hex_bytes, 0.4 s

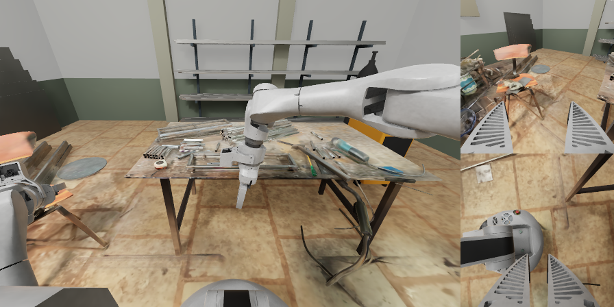R 38 477 529, -14 99 2, 11 0 99, 34. L -630 403 484, -60 44 67, 75 3 66, 119. Base. Camera 565, 0 46 89, 100 -1 0

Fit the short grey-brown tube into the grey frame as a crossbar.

800800800800800800B7E8008008008008008000238FE82B800
